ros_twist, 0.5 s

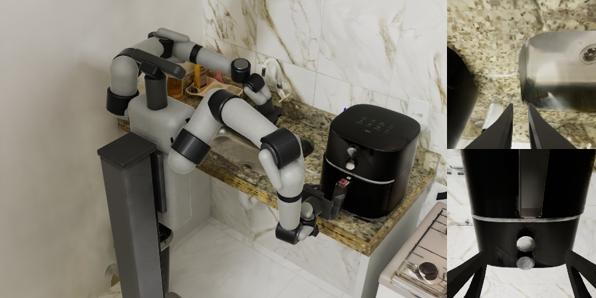R 283 -423 309, 99 -1 -10, 1 100 -2, 76. L 382 -122 364, 24 -9 -97, 5 100 -8, 14. Camera -898 -983 1337, 63 53 -56, 64 -77 0

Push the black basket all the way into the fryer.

finished: true
